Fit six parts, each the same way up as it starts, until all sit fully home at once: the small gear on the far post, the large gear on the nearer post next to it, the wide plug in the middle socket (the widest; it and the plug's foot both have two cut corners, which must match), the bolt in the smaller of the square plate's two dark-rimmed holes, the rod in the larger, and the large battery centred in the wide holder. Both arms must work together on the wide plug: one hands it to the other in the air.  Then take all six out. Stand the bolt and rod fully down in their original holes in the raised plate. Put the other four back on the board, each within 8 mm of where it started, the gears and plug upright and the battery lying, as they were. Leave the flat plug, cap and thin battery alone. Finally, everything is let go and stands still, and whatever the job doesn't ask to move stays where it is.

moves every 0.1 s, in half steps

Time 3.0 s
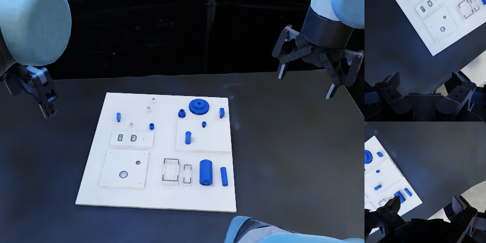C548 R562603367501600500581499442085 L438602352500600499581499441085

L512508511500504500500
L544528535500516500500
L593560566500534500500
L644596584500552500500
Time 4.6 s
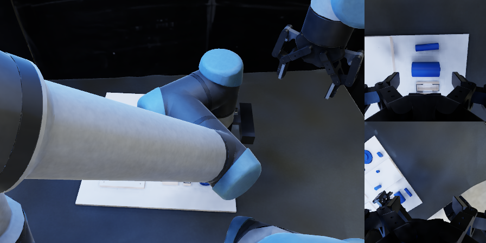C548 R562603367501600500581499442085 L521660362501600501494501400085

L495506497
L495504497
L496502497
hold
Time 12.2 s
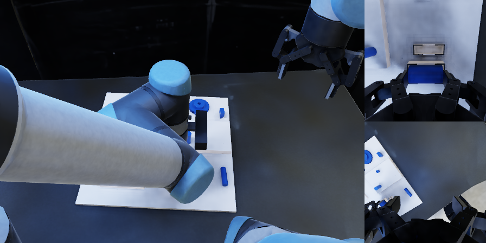C548 R562603367501600500581499442085 L498669364500600500495500400054

L498502500500500500515
L500500500500500500515
L500498498500500500513
L500486498
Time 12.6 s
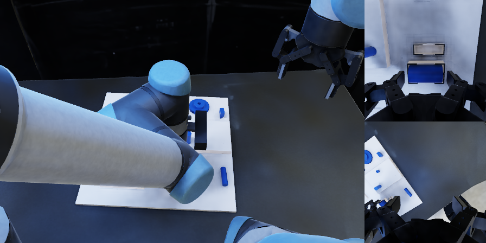C548 R562603367501600500581499442085 L498668364500600500495500400069

L500474500
L500464500
L500474500
L502482500
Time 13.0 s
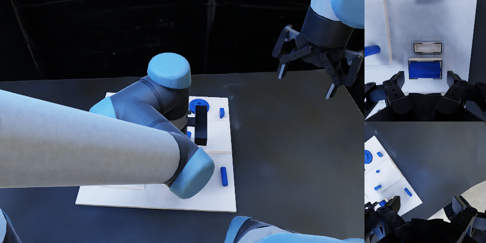C548 R562603367501600500581499442085 L498664364500600500495500400070

L502488502
L502478502500500500462
L502470500500500500462
L504476501500500498462
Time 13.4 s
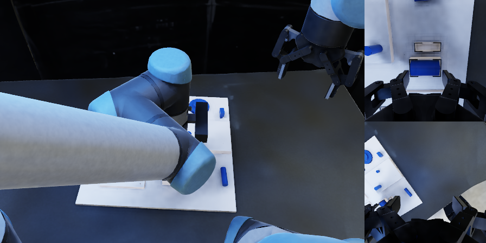C548 R562603367501600500581499442085 L498661364499600500495500400047

L504486501500500498477
L502494502500500498493
L500496502
L502496502
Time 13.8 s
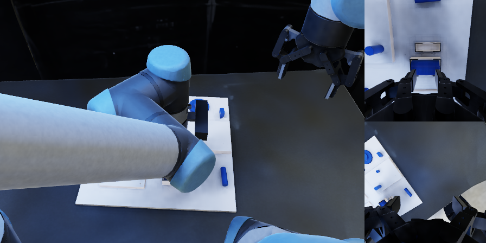C548 R562603367501600500581499442085 L498660364500600500495500400032

L502496500
hold
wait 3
L506498509500492500500
L521496537500474500500
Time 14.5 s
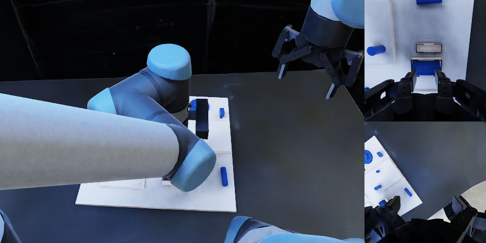C548 R562603367501600500581499442085 L499660365501600500498500400032

L539494569500450500500
L548494595500434502500
L549498604500430502500
L538504593500438502500
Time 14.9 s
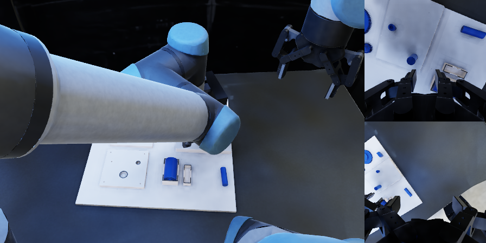C548 R562603367501600500581499442085 L508658381500600500536500407032

L526506564500456500500
L510506531500478500500
L500506508
L498506502
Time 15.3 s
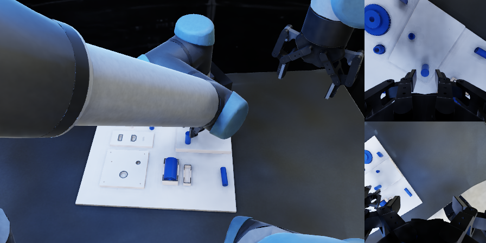C548 R562603367501600500581499442085 L510659387501600501549500413032

L498506502
L498504502
L498504502
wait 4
L500514500
L500542500
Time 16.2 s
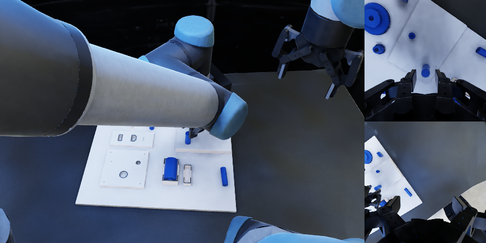C548 R562603367501600500581499442085 L510661387500600500550500413032

L498552500
L498536500
L498512498
L498502498
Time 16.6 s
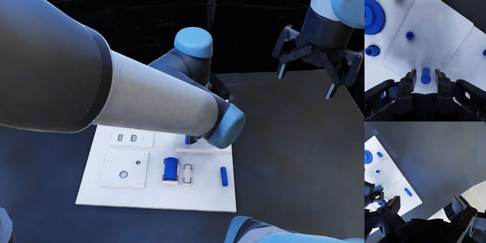C548 R562603367501600500581499442085 L510666388500600501550500413032

hold
hold
L500500500498502502468
L502498500498502500468
L502498500500500500468
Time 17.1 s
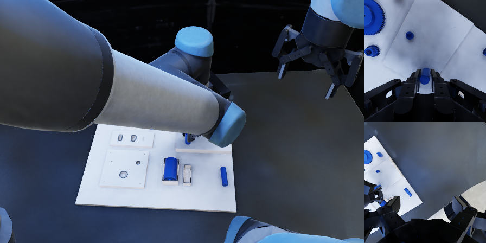C548 R562603367501600500581499442085 L510666388500600500549500413016

L500498500500500500483
L500498500500500500485
L500496502500500500485
L502486502500500500485
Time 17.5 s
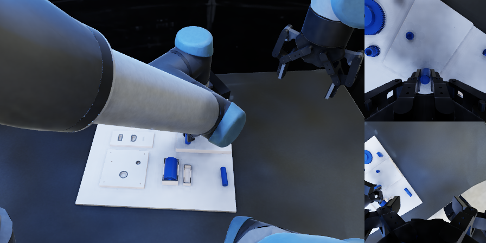C548 R562603367501600500581499442085 L510666388500600500549500413015

L500474500
L500464500
L500474502
L502486502
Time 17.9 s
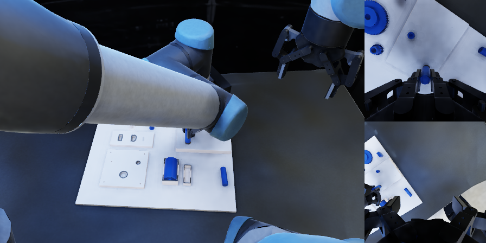C548 R562603367501600500581499442085 L510662388500600499549500413015

L502494502
L502494502
L502494502
L502496500
hold
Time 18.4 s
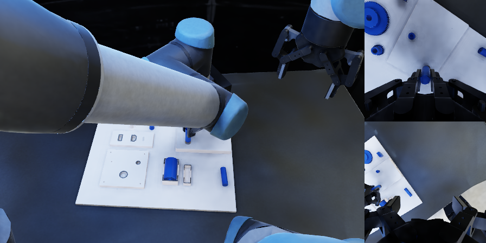C548 R562603367501600500581499442085 L510661388500600500549500413015

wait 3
L495498497500496500490
L478496489500484500490
L453494478500470500490
L429494465500454500490
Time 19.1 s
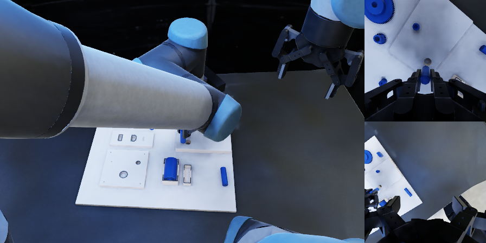C548 R562603367501600500581499442085 L505660385500600500559500420015

L413494454500442500490
L401496445502434500490
L396500438502430500490
L397504436502428500490
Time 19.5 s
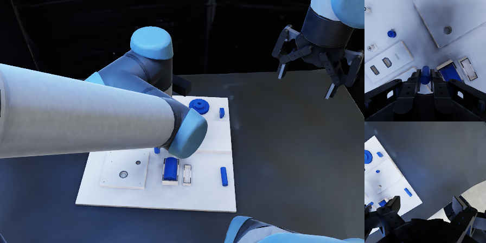C548 R562603367501600500581499442085 L487659375500600500587500451015

L401506435500430500490
L411508437500436500490
L424510444500446500490
L444510454500458500490
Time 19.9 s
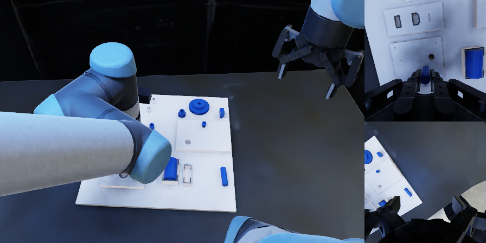C548 R562603367501600500581499442085 L472661364500600500599500487015

L465508472500474500490
L482504486500488500490
L493504496
L496502497
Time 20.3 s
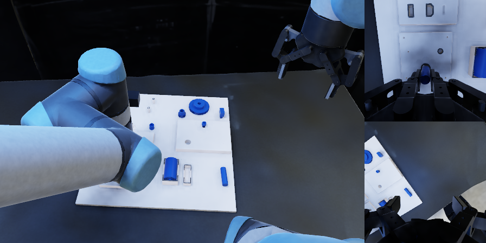C548 R562603367501600500581499442085 L469661362500600501600500495015

L498504498
L498504498
L498504498
L498504498
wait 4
L500504500
L500512498
L500516498
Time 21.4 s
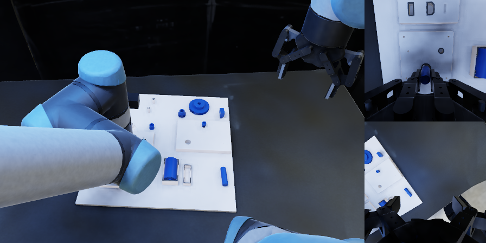C548 R562603367501600500581499442085 L468662362500600500600500495015

L500512498
hold
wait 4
L500502500
L500504500
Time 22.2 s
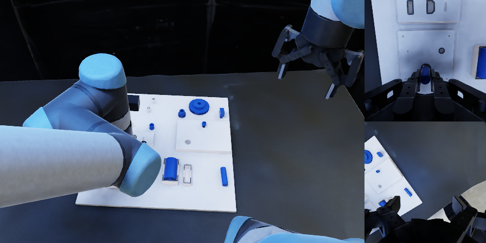C548 R562603367501600500581499442085 L468664362500600500600500495015

L500504500
L500504500
L498504500
L498504500
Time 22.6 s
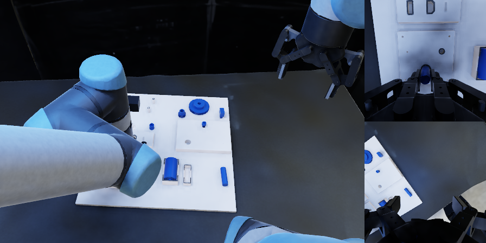C548 R562603367501600500581499442085 L468664362500600501600500495015

L500504498
hold
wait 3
L498504500
L498506500
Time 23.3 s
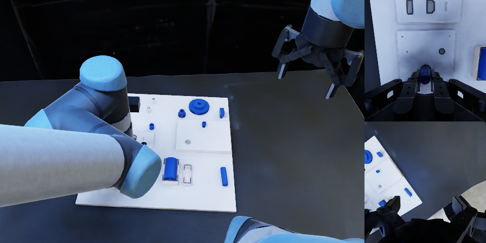C548 R562603367501600500581499442085 L468665362500600501600500495015

L498508500
L500508498
L500504500500500500514
L500502500500500500514
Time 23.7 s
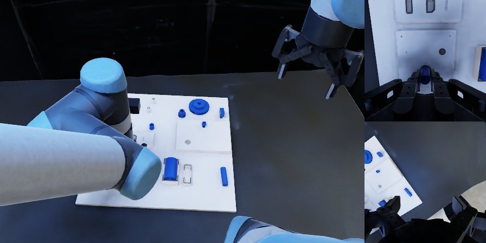C548 R562603367501600500581499442085 L469666362500600501600500495018

L498498500500500500514
L498496500500500500508
L500484500
L500472500
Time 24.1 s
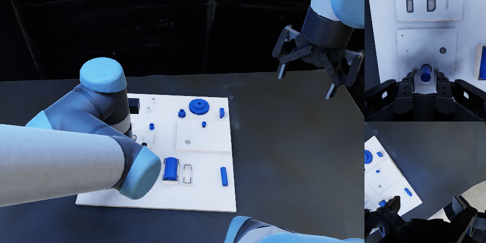C548 R562603367501600500581499442085 L468665361499600500600501495029

L502464502
L501462504
L503472505
L501482504
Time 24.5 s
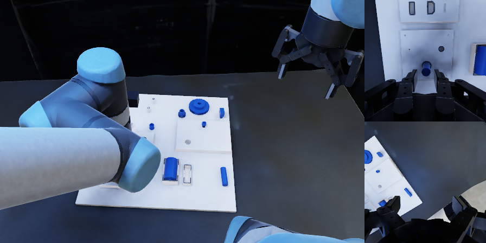C548 R562603367501600500581499442085 L468660361499600500600501495029

L501492504
L501494504
L503494505
L503494505
L502496502
hold
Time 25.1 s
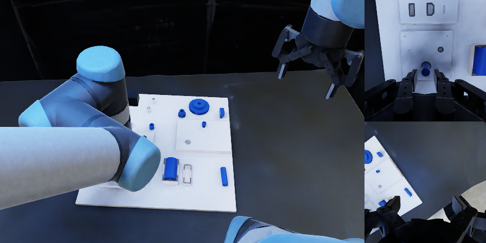C548 R562603367501600500581499442085 L468659361500600500600500495029

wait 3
L510496512500502500500
L541492539500510500500
L582490578500524500500
L623492608500536500500
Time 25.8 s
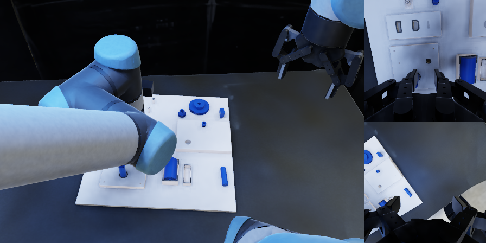C548 R562603367501600500581499442085 L478658371500600501599500486029

L648502624498542500500
L666516627498544500500
L666530617498544502500
L653538600500540502500
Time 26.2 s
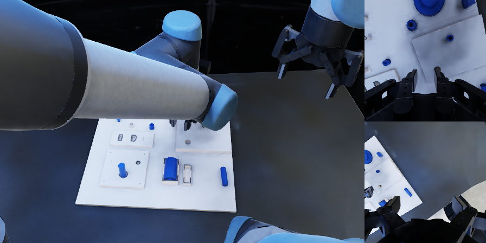C548 R562603367501600500581499442085 L508660393501600501592500460029

L624540574498532502500
L581532545498520500500
L535520517498510500500
L508510502
